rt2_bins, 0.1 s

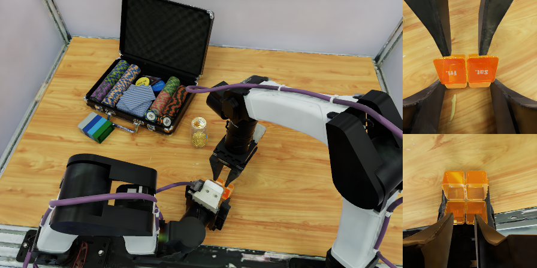R 195 -44 65, -18 8 -98, -45 -89 1, 25. L 170 -33 17, 87 -45 -18, -46 -89 0, 56. Camera -110 -17 719, 55 5 -84, 10 -99 0

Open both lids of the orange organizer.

0 125 129 128 128 128 128 186 128 128 128 128 128 128 110
